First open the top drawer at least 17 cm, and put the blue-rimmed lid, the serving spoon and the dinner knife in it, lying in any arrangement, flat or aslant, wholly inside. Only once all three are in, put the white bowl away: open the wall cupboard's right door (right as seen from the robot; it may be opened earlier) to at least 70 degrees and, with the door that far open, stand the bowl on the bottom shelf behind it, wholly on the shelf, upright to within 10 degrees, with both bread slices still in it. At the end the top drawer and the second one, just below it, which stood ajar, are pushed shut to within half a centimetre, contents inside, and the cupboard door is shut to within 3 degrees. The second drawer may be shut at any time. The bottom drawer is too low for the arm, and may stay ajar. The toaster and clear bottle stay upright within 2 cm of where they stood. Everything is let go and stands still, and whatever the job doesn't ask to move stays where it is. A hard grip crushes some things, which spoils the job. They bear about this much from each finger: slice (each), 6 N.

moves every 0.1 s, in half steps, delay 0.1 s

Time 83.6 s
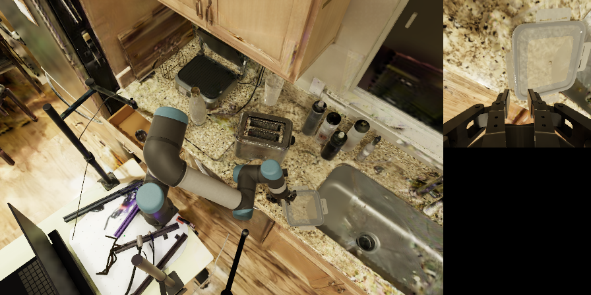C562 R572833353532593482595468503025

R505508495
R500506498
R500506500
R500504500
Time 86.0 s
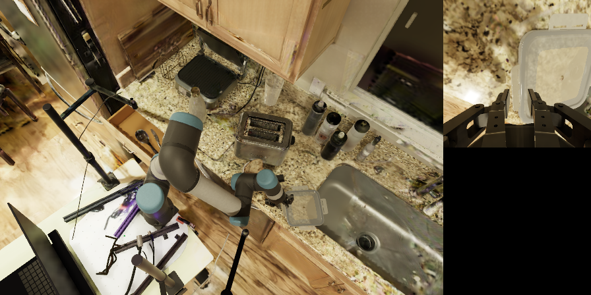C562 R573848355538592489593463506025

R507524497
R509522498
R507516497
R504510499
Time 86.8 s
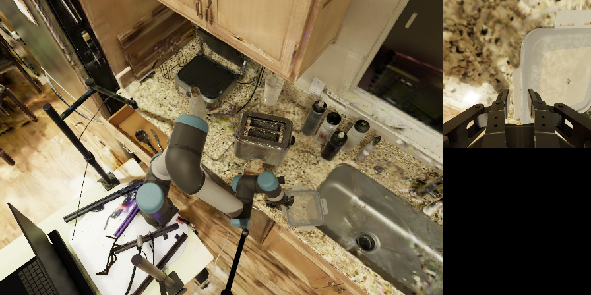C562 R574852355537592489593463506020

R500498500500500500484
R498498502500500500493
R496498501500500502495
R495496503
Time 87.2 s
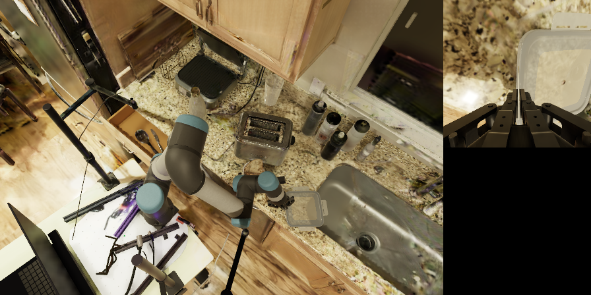C562 R575851354538592489592462506003

R495496503
R495496503
R495496503
R495496503
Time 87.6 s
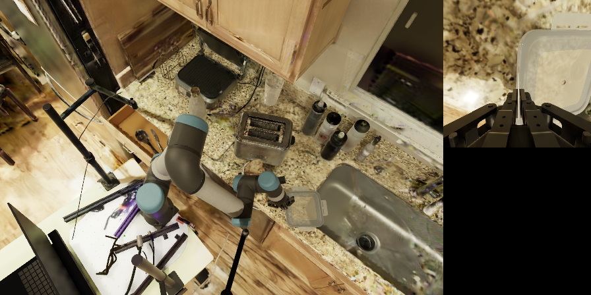C562 R575851354538592489593463506003

R495496503
R498496502
hold
hold
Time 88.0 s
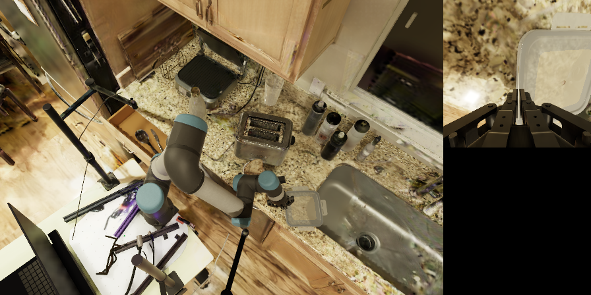C562 R575851355537592489593463506003

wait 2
R500494500
R500486502
R500478502
R499472504
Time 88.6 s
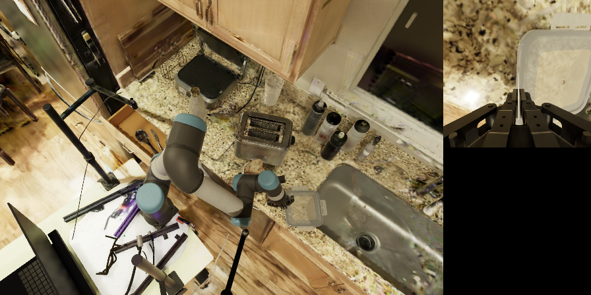C562 R574850355537592489593463506003

R499468504
R500466502
R499462506
R498458508
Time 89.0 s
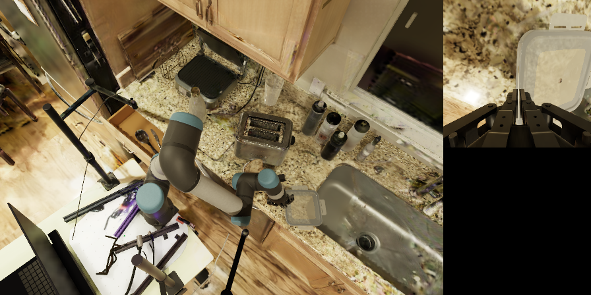C562 R574847355537592489593463506003

R499456512
R499452514
R499452516
R499450516
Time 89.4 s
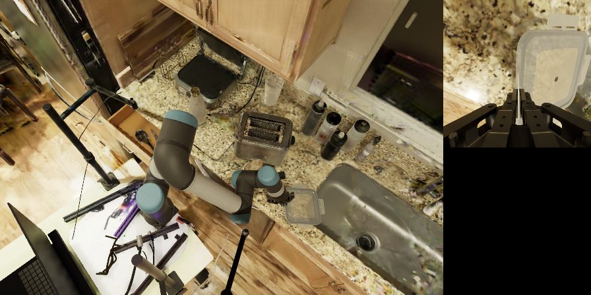C562 R573842357537592489593463506003

R499454514
R499454514
R497454514
R497452516
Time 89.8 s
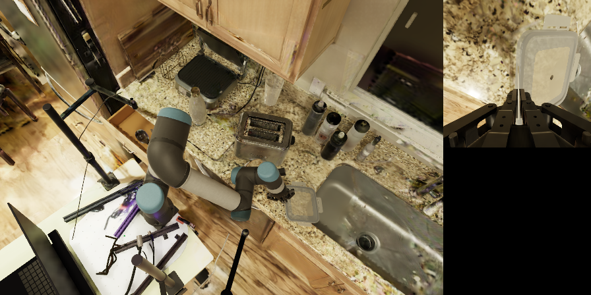C562 R572837359537592489593463506003

R497450516
R499450516
R499450516
R499450516
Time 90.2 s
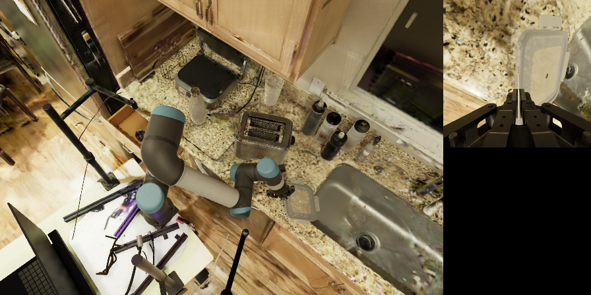C562 R572831361537592489593463506003

R499450516
R497450516
R497450516
R497450516
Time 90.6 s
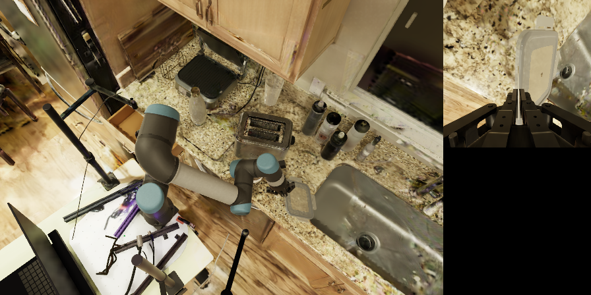C562 R571826363537592489593463506003

R497450516
R499450516
R499450516
R499462512
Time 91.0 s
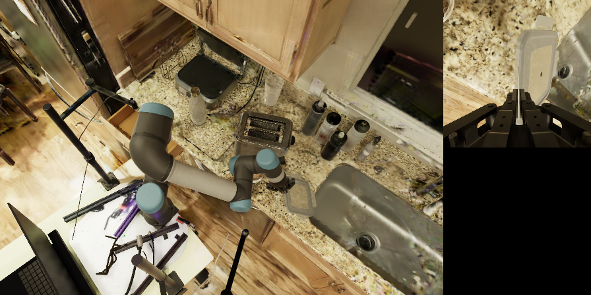C562 R570820364537592489593463506003

R500472508
R501482504
R503488503
R504492501
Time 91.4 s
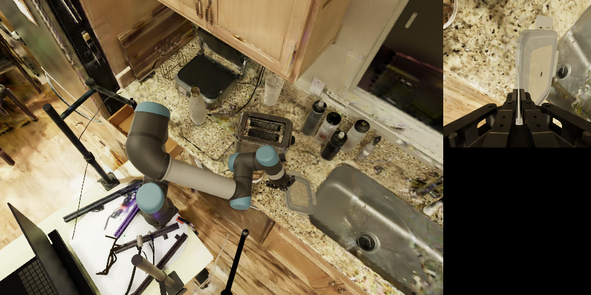C562 R570817366537592489593463506003

R504494501
R504498501
R502500500
hold
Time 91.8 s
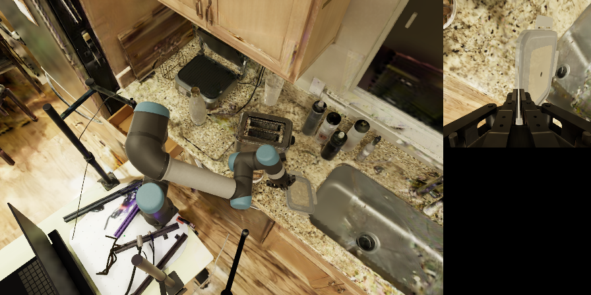C562 R570816366537592489593463506003

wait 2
R496498499498498502497
R486490499495496505497
R470474497487490512497
R449452497479484520497
R428428494472478527497
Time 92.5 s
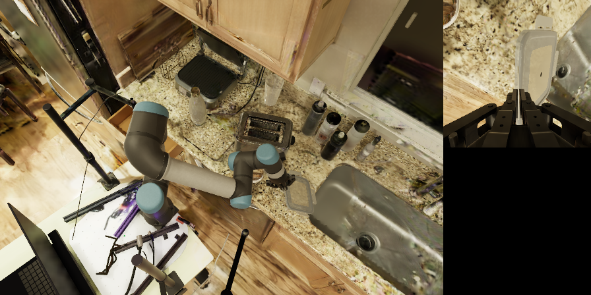C562 R569815366536592487593465508003

R404406491464472533497
R382384488458466540497
R360366485453460545497
R342352482450456548497
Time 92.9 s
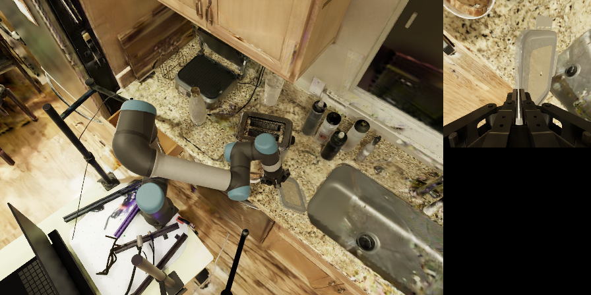C562 R558805365526594477595479522003

R331342477450454550497
R324338473450454552497
R326340470452454551497
R333350467457456548497
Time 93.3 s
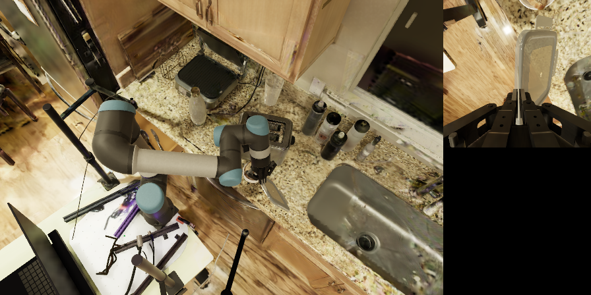C562 R539787363512592462591505541003

R349366469462460543497
R373388472468468536497
R404416479476476525497
R438444486484484517497
